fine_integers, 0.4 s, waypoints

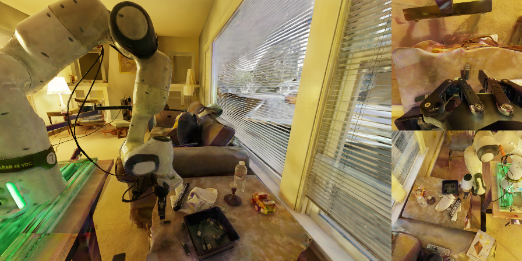R 362 59 55, -3 1 -100, 9 100 1, 35. Camera 357 -489 587, 24 93 -28, 97 -25 2
36167,5870,5453,-1431,-31116,-134,3499

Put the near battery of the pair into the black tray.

36685,5628,4084,-2047,-31341,-55,3427
